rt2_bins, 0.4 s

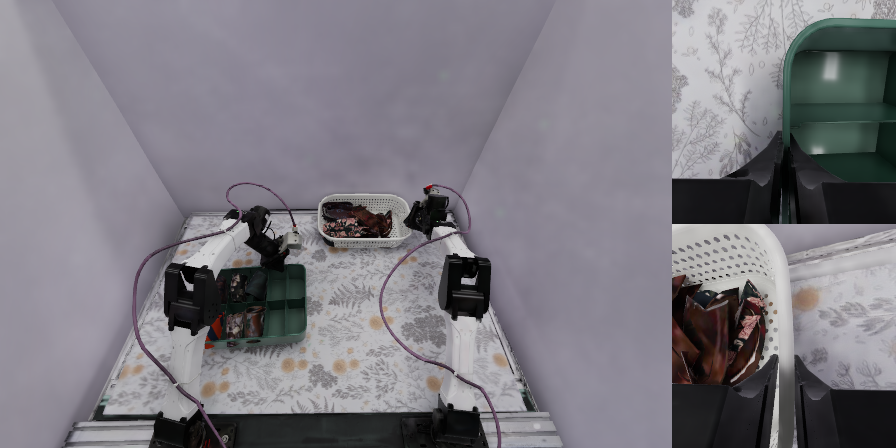R 657 -333 70, 84 14 -53, -6 -94 -34, 11. L 450 130 69, -4 -59 -81, -99 -7 10, 2. Camera -59 -36 854, 67 -2 -74, -2 -100 0

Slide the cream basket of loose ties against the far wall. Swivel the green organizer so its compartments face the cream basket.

0 129 128 130 127 127 128 245 127 127 128 127 128 127 255
